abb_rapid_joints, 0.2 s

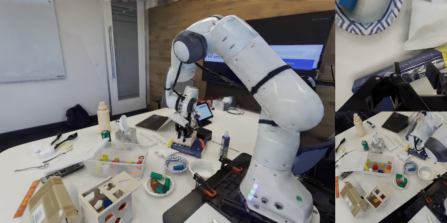R joints 22 47 -37 -121 70 150 21, 530 -170 130, 12 5 -99, 99 0 12, 42. Camera -98 560 650, 68 -65 -33, -68 -73 3
MoveAbsJ [22.5,46.8,-36.6,-120.6,69.6,150.2,21.4], vmax, fine, tool0;
g_MoveTo 42.5;

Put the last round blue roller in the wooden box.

MoveAbsJ [30.3,45.0,-39.8,-126.4,65.8,149.2,37.1], vmax, fine, tool0;
g_MoveTo 42.7;
